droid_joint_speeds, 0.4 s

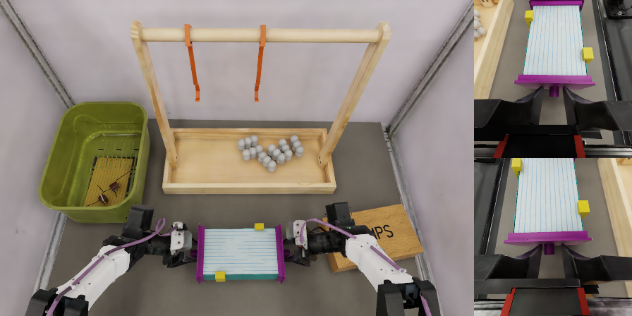R joints 6 90 47 -34 -60 -77, 263 -147 79, 1 88 -47, 100 -2 0, 43. L joints -13 86 41 -14 61 57, 258 112 89, 5 -90 -42, -100 -5 0, 44. Camera 4 -2 1050, 50 0 -86, 1 -100 1

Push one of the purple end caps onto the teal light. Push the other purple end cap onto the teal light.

[-0.11, 0.03, 0.06, -0.29, -0.01, -0.30, 0.50, 0.11, -0.01, 0.02, -0.25, 0.05, 0.25, 0.50]
